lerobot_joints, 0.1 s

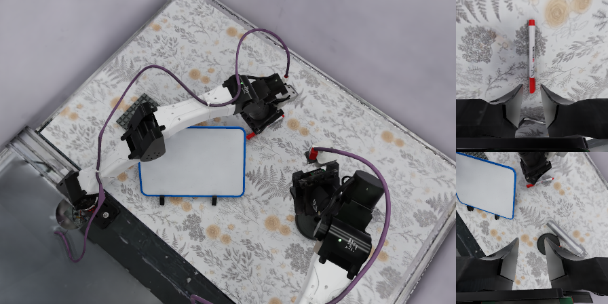R joints 10 93 103 -63 -35 -32, 353 -157 278, 38 64 -67, 83 -55 -6, 44. L joints -27 147 140 -62 2 -10, 483 50 47, 30 -20 -93, -30 -95 10, 35. Camera 112 -133 1086, 23 18 -96, 63 -78 0
{"right_j1.pos": 9.8, "right_j2.pos": 93.1, "right_j3.pos": 102.8, "right_j4.pos": -63.1, "right_j5.pos": -35.1, "right_j6.pos": -32.0, "right_grip.pos": 48, "left_j1.pos": -26.9, "left_j2.pos": 147.2, "left_j3.pos": 140.4, "left_j4.pos": -62.4, "left_j5.pos": 2.4, "left_j6.pos": -10.2, "left_grip.pos": 38}

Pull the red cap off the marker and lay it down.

{"right_j1.pos": 9.8, "right_j2.pos": 93.1, "right_j3.pos": 102.8, "right_j4.pos": -63.1, "right_j5.pos": -35.1, "right_j6.pos": -32.0, "right_grip.pos": 48, "left_j1.pos": -27.0, "left_j2.pos": 149.6, "left_j3.pos": 139.1, "left_j4.pos": -63.1, "left_j5.pos": 3.6, "left_j6.pos": -10.5, "left_grip.pos": 37}
